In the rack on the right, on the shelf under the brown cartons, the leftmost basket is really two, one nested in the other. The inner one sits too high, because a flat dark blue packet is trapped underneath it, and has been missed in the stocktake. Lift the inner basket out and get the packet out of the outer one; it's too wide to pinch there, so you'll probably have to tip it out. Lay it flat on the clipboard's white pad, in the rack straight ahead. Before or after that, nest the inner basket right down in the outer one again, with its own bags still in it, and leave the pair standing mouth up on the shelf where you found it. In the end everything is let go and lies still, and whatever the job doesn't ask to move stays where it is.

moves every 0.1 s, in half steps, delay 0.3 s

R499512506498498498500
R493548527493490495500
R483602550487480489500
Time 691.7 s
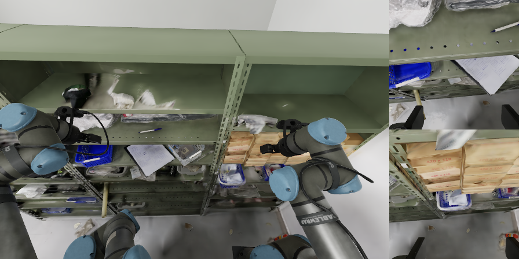C546 R593645354503590544600500494088 L389640365504587549600499494088

R476662567479470486500
R474710563472462485500
R478752546466454483500
R485778515464448483500
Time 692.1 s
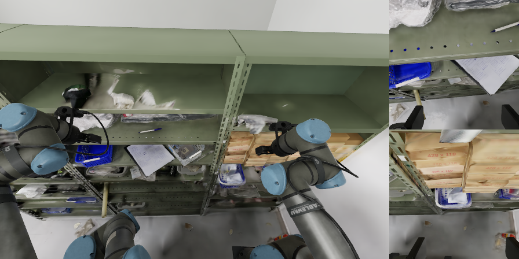C546 R590661361503592538600494505088 L389640365504587549600499494088

R496792476460444486500
R504788433459442490500
R514770394459442494500
R521738365461444496500
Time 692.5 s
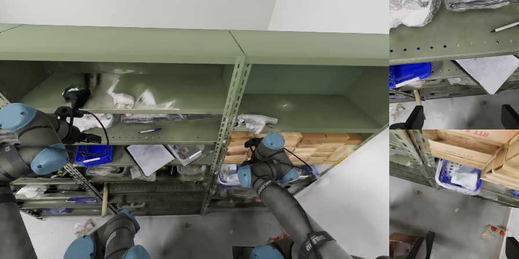C546 R587710366504598518592489538088 L389640365504587549600499494088

R525696349464450500500
R527652347466456501500
R525610361472464503500
R519574390478472504500
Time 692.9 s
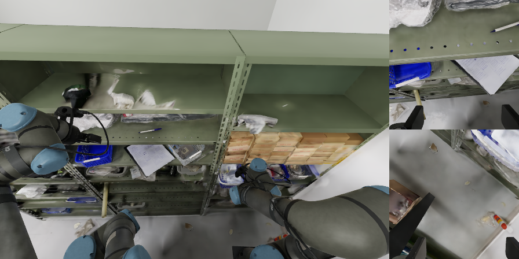C546 R590751347505600497575498567088 L389640365504587549600499494088

R511542431486482503500
R505516469494492503500
R501504492
hold
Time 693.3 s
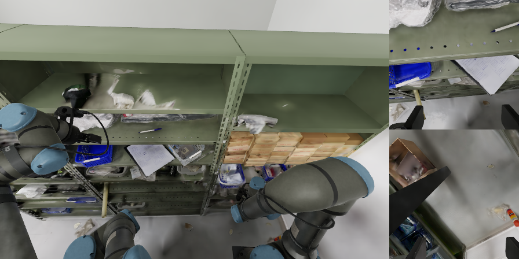C546 R594771323506598481558512580088 L389640365504587549600499494088

hold
hold
R497504514502498500500
R493512553508490503500
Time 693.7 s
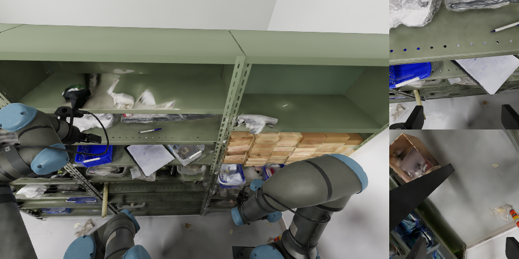C546 R594772321506598480556514581088 L389640365504587549600499494088

R486526606517478508500
R481540655525466512500
R482554685533458511500
R486566702537452506500
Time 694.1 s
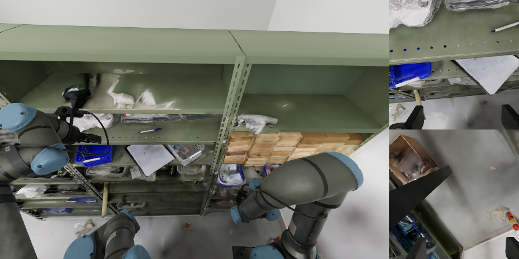C546 R593774329505599485551511585088 L389640365504587549600499494088

R494574702539450504500
R498576689538452500500
R506574662538456496500
R507568634533462493500
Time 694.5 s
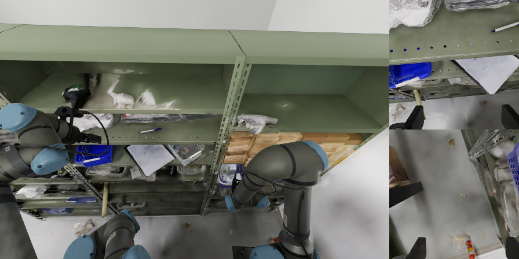C546 R590785365500600508524492597088 L389640365504587549600499494088

R509556598525470493500
R508534560516482494500
R506516523508492497500
R503504506
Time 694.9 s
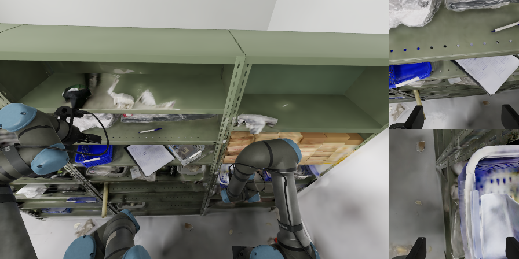C546 R590797390498596528501472596088 L389640365504587549600499494088

hold
hold
hold
R502508502508500501481
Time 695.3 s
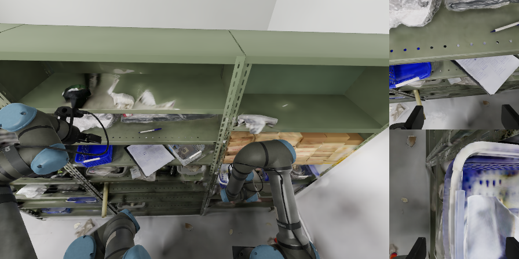C546 R591800395498594533495467594088 L389640365504587549600499494088

R502514504518502500481
R503520506524502502463
R501518506524504502479
R501518508522502502463
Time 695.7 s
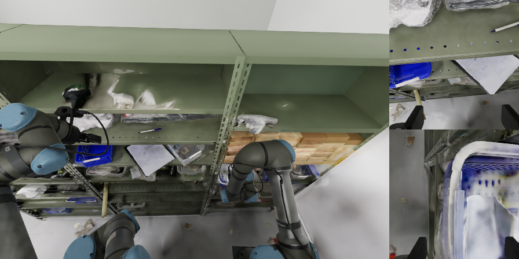C546 R591801395498593537495463593071 L389640365504587549600499494088

R503518508522502500479
R501512506516502500482
R499510506508502499492
R499508508504500500494
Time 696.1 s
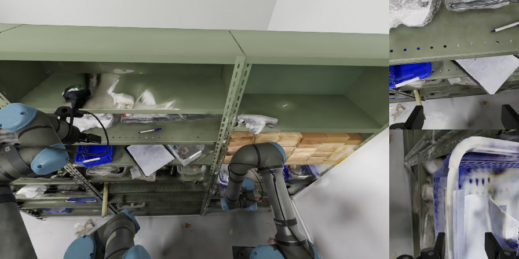C546 R592804396498587549497451587040 L389640365504587549600499494088

R499512508502500500494
R499510506
R501508506
R501508506
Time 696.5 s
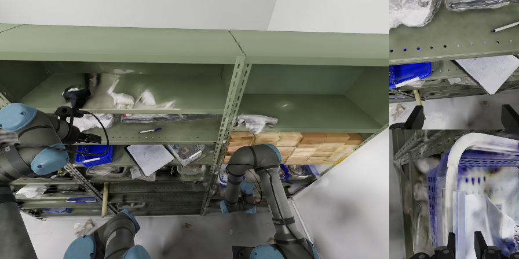C546 R592806398499584554497446584024 L389640365504587549600499494088

R501508506
R501506506
R501506506
R501506506
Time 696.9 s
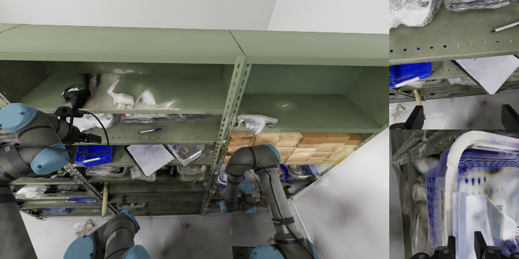C546 R592808399499584555498445584024 L389640365504587549600499494088

R500506504
R500504502502500500494
R500504502502500500494
R500504504502500500495
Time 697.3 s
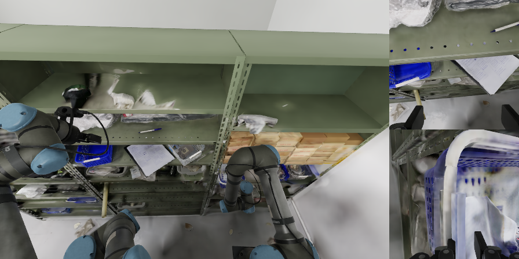C546 R592808400499584555498445584024 L389640365504587549600499494088

R499504506
R498504504
R500504504
R500504504
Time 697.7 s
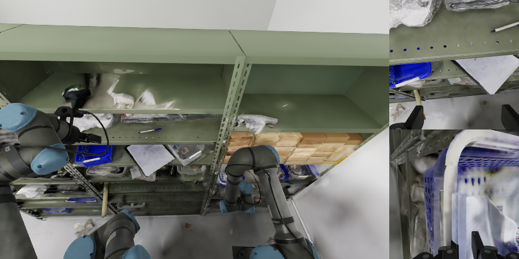C546 R592809400499583555498445583018 L389640365504587549600499494088

R498504504
R500506504
R500504504
R500504502
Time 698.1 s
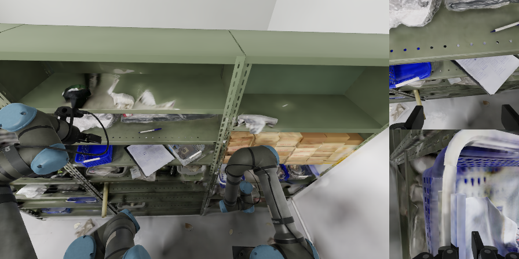C546 R592810401499583555498445583018 L389640365504587549600499494088

hold
hold
hold
hold
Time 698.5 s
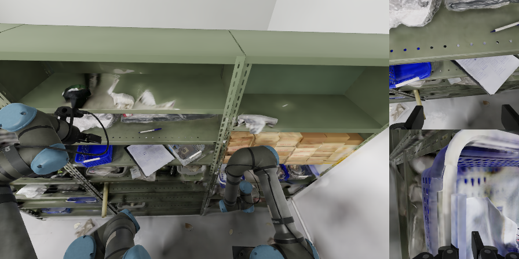C546 R592810401499583556498444583018 L389640365504587549600499494088

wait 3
R500504498498500500482
R500504498498500500482
R500502498498500500483
R500500502500500500487
R500500502500500500487
R500498502500500500487
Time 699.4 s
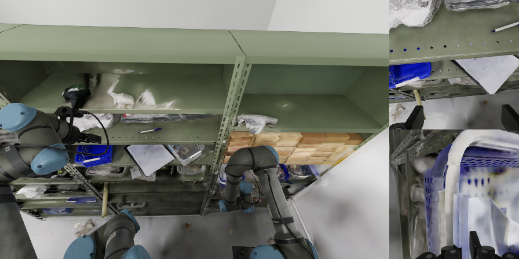C546 R592811401499584555498445584013 L389640365504587549600499494088

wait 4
R502486498
R503474494
R503458494502500500490
R506450495504500500490
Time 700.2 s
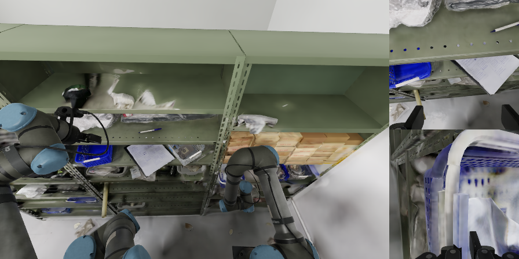C546 R592810401499584555498445584013 L389640365504587549600499494088

R507438493506500501490
R509432491508500501490
R509430489508500501490
R509430487508500499490
